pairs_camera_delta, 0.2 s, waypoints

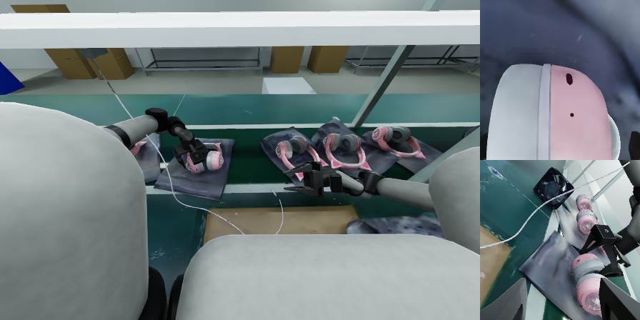R 143 62 456, -100 8 -1, -8 -100 0, 44. L -206 11 672, -1 76 65, -83 36 -42, 80. Base. Camera 552, 0 -69 -72

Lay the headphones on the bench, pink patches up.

R: position x=+0 y=+0 z=+0 rotation rx=+0.0 ry=+0.2 rz=-0.1 grip=+1 | L: position x=+1 y=+14 z=+9 rotation rx=-0.4 ry=+0.1 rz=-0.1 grip=+1 | base forward=+0 left=+0 turn_left=+0.0
